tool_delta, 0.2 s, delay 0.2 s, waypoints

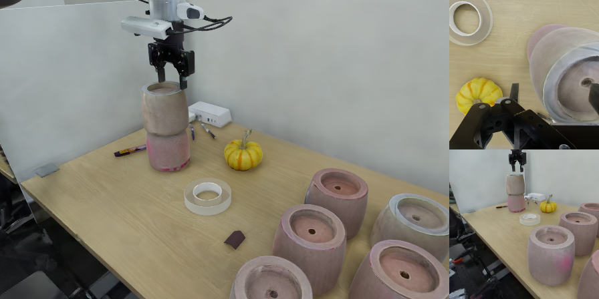R -145 271 786, -4 100 2, -82 -5 57, 77. Camera 556, 0 52 85, 100 0 0

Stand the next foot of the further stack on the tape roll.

R492498527505499503499
